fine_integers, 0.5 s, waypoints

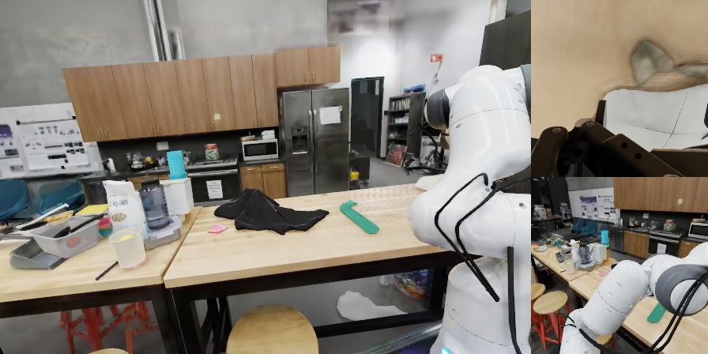R 402 -679 102, 15 -30 -94, 97 22 9, 88. Camera -216 455 451, 94 -24 -25, -27 -96 -9
40194,-67943,10168,17824,21859,-1970,8800

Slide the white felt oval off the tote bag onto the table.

40267,-72383,10537,18658,20840,-1837,8754
